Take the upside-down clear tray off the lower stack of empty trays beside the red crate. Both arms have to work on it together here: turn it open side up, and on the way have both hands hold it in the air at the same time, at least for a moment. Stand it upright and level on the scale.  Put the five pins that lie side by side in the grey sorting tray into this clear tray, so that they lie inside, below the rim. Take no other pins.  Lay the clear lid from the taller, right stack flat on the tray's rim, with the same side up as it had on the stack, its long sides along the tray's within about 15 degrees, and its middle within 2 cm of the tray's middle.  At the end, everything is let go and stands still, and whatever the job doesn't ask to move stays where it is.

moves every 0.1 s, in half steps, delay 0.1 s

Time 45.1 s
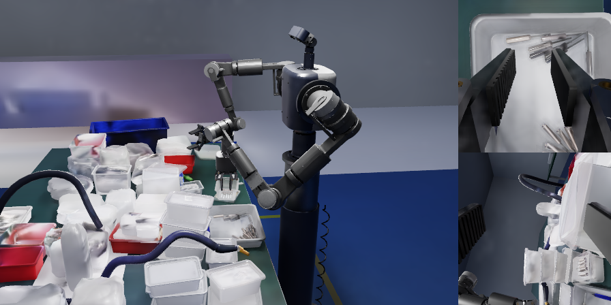C520 R449670748438497421484598509074e481595817 L497699676498593537600500506029e536673598

R493526415482526498500e492586425
R504540406483532494500e500600409
R524552406485534488500e510608403
R539562416488536481500e520606406
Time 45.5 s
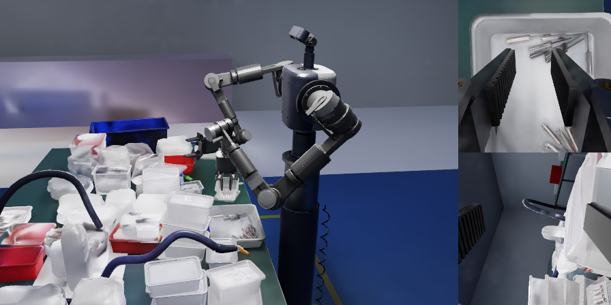C520 R447675733423490438485599503074e480611803 L497699676498593537600500506029e536673598

R550562429492534479500e527594414
R552554445496526479500e527574431
R538536466497514486500e521546456
R518514484499504494500e510518481
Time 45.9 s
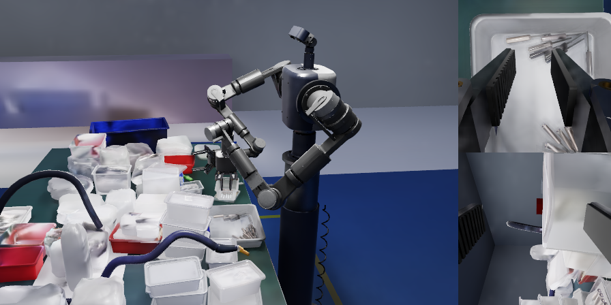C520 R454686722410498456498600501074e485628788 L497699676498593537600500506029e536673598

R507504495
hold
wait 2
R493498493498506502500e505510490
R472494479497520506500e515528471
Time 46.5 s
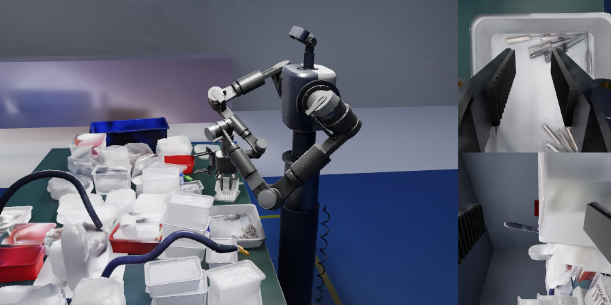C520 R456688720409500458500600500074e486631785 L497699676498593537600500506029e536673598

R455494467495538508500e529546451
R455500469496550504500e543558436
R466510482496554498500e547558433
R480518496499548492500e545548440
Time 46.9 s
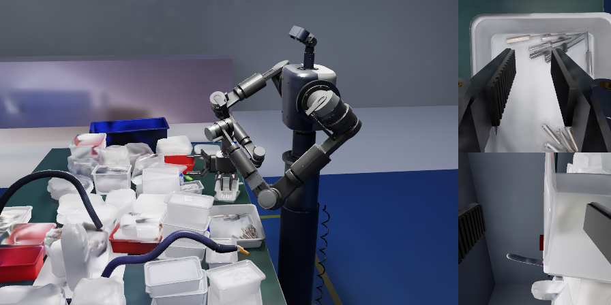C520 R447687716401496486496600500074e492639776 L497699676498593537600500506029e536673598

R494520499499532490500e532530459
R502510498498514496500e514514481
hold
hold
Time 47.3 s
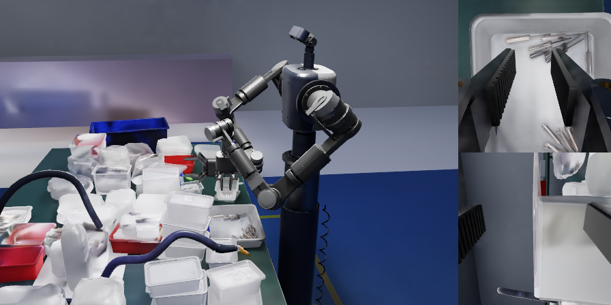C520 R445690716400500505500600500074e497644769 L497699676498593537600500506029e536673598

hold
hold
R500500500500500500460
R500500500500500500460
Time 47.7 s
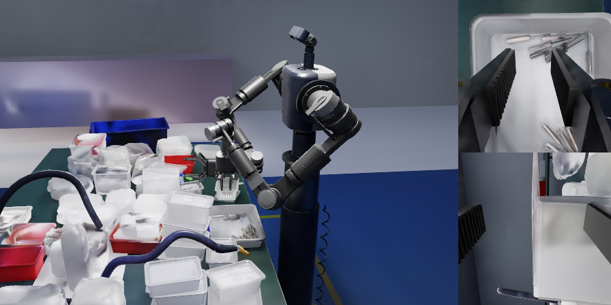C520 R446690716400500506500600500069e497644769 L497699676498593537600500506029e536673598

R500500500500500500460
R500500500500500500460
R500500500500500500475
R500500500500500500491
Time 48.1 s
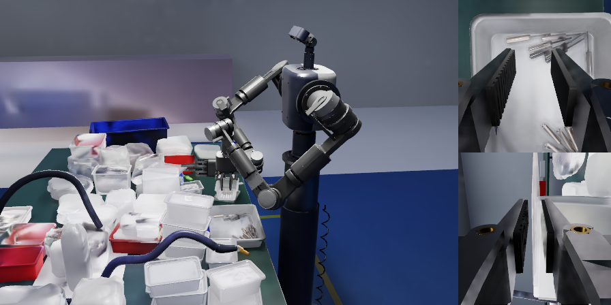C520 R446690716400500506500600500007e497644769 L497699676498593537600500506029e536673598

hold
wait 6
R500494502500496500497e493494507
R501480506500488500497e479478524
R505466513500482500497e466462539
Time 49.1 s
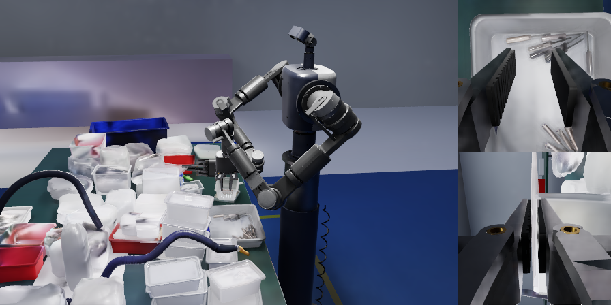C520 R446690715400501504501600500004e497644769 L497699676498593537600500506029e536673598

R507458525500478502497e461454548
R509460527500480500497e465454549
R506474523502486500497e476466534
R501488510e490484515
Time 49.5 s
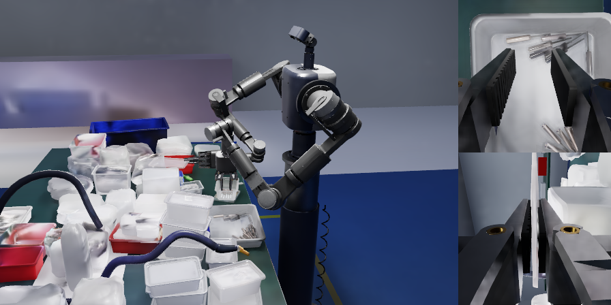C520 R448682719401501489501600500004e490636778 L497699676498593537600500506029e536673598

R500498504
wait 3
R496498502e500498502
R489494505497496508497e497498506
R481488510494490515497e497498514
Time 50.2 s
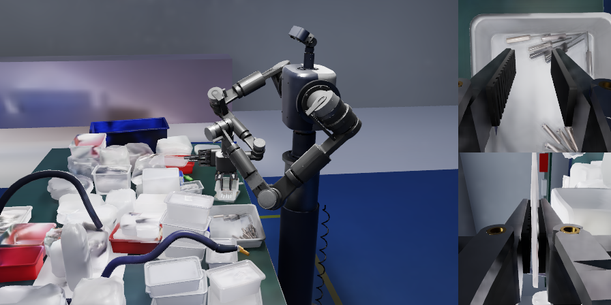C520 R448681720401500487500600501004e489634780 L497699676498593537600500506029e536673598

R474484515495484524497e494498521
R472480517495478528497e491496527
R476480518495470532497e490494533
R486480515497462532497e490492537
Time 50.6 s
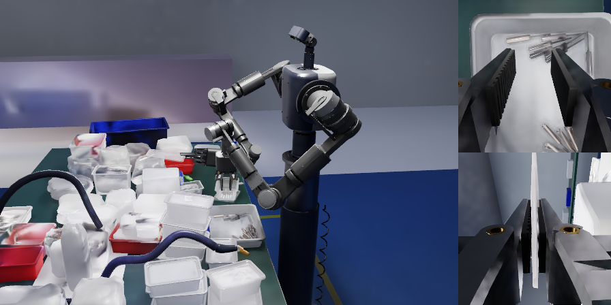C520 R443676722406481474482598492004e487633785 L497699676498593537600500506029e536673598

R501488512501452530497e490490539
R517498510505444527497e488488541
R537514510510438521497e490486541
R557532514517432514497e490484541
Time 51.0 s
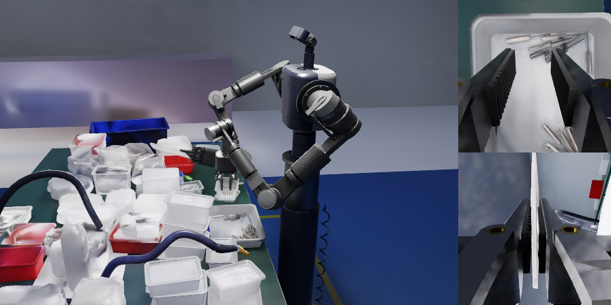C520 R445674723428462442467593481004e485631792 L497699676498593537600500506029e536673598

R574550524521428506497e490482541
R586568539528428499497e492482539
R595580556533432491497e492482535
R599586573538436486497e493482531
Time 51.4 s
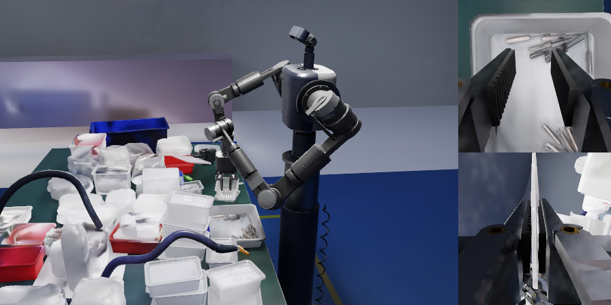C520 R459682726464470412474594478004e483628799 L497699676498593537600500506029e536673598

R595586587540442484497e493482527
R588578596540448482497e495486524
R576568599536456482497e496488520
R561554589532466485497e498492518
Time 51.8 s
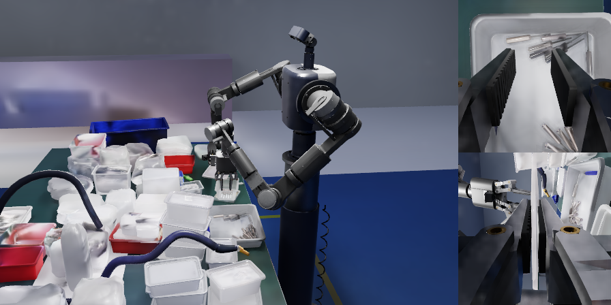C520 R480700742505498400493600498004e482625805 L497699676498593537600500506029e536673598

R545540569525476489497e499492512
R526522543515488494497e499496506
R508508517504496498497e500500504
R502502504
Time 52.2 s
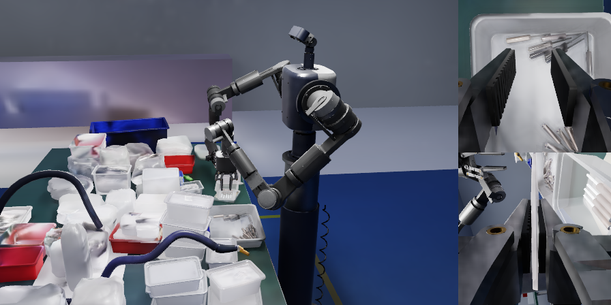C520 R490708756524514404500599515004e481623807 L497699676498593537600500506029e536673598

hold
hold
hold
R498516498500502500497e504512502
R499544494500508500497e511540507
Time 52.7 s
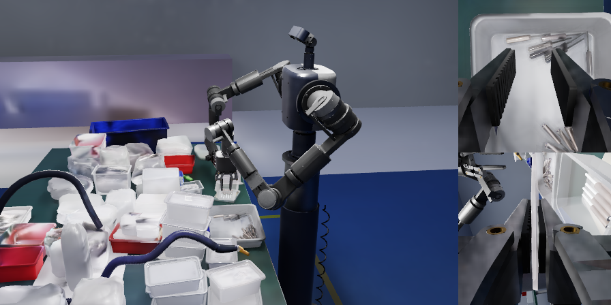C520 R490709757525514404500599515004e481624808 L497699676498593537600500506029e536673598

R501550492500508500497e515546508
R504528496e510526505
R502508498
hold
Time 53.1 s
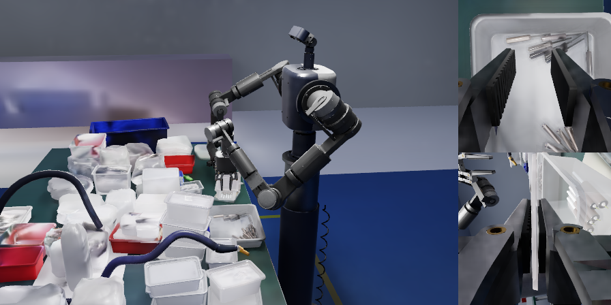C520 R491716756521514403501599515004e483630809 L497699676498593537600500506029e536673598

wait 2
R500500500500500500514
R500500500500502500508
R500500500500502500507
hold
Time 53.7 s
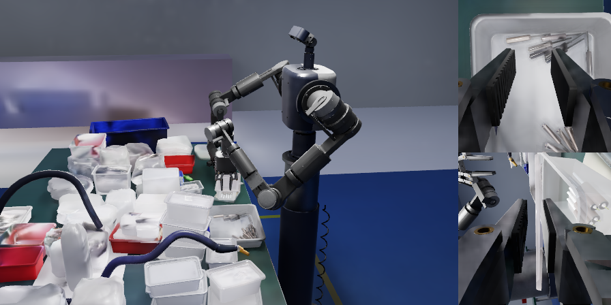C520 R491716756521514403501599515012e483630809 L497699676498593537600500506029e536673598

hold
hold
R501502512
R501502524
R501502530
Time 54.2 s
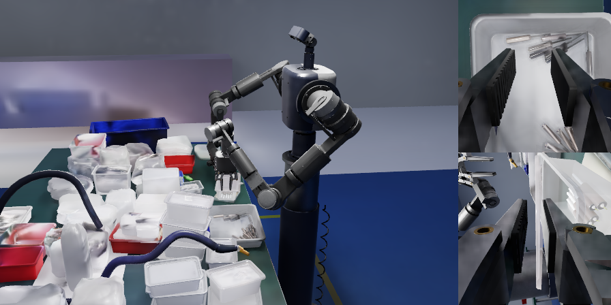C520 R490716757520514403501599515012e483630809 L497699676498593537600500506029e536673598

R502502522
R502502522
R503502526
R503502530
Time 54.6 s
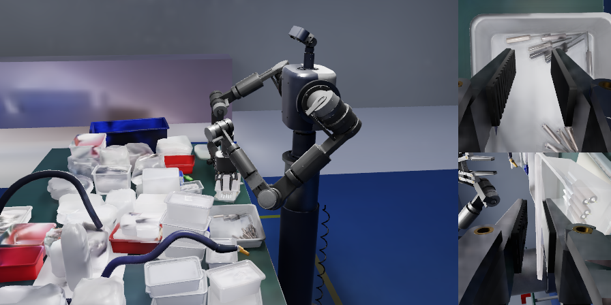C520 R490716762520514403501599515012e484631813 L497699676498593537600500506029e536673598

R501502526
R501500524500500500519
R501496524500500500519
R501494524500500500514
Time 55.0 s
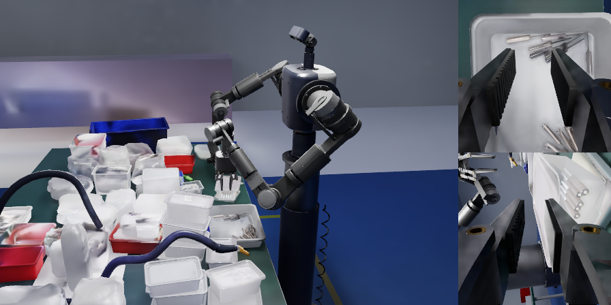C520 R490716767520514403500599515022e485632816 L497699676498593537600500506029e536673598

R502494522
R502488520500500500524
R500480518500500500524
R500478518500500500517
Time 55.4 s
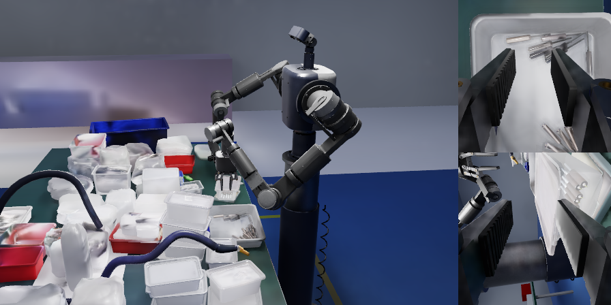C520 R491714772520514403501599514043e485631819 L497699676498593537600500506029e536673598

R499476514
R499474510
R499470508
R499482506
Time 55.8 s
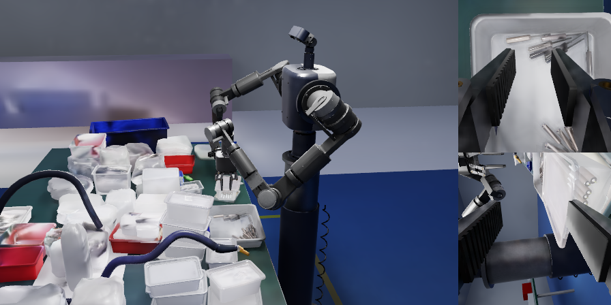C520 R491709774521514403501599514052e484627820 L497699676498593537600500506029e536673598

R498494502
hold
hold
hold
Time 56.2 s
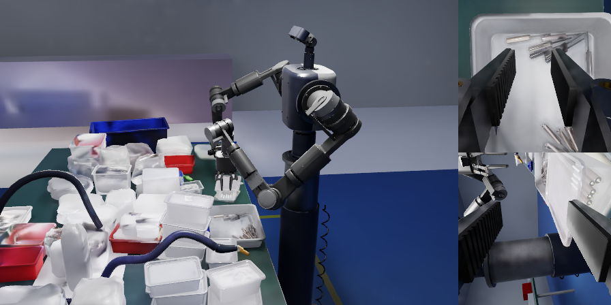C520 R491707775520514403501599514052e484625820 L497699676498593537600500506029e536673598

hold
hold
hold
hold
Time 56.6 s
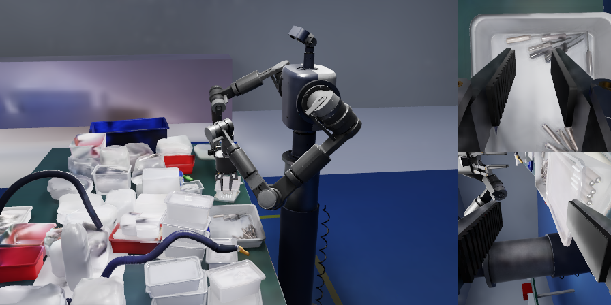C520 R491707775520514403501599514052e484625820 L497699676498593537600500506029e536673598

hold
hold
hold
hold
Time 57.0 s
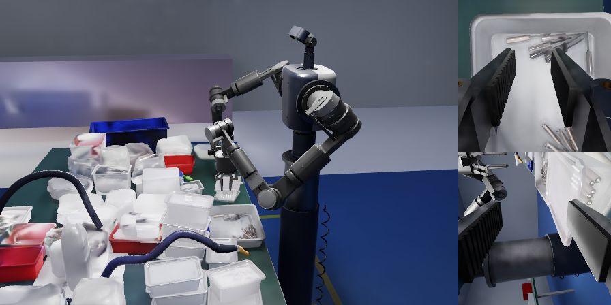C520 R491707775520514403501599514052e484625820 L497699676498593537600500506029e536673598

hold
hold
hold
hold
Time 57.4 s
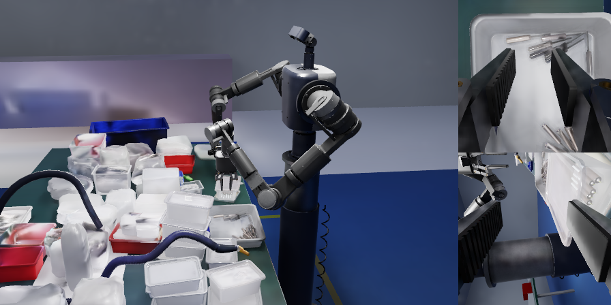C520 R491707775520514403501599514052e484625820 L497699676498593537600500506029e536673598

done
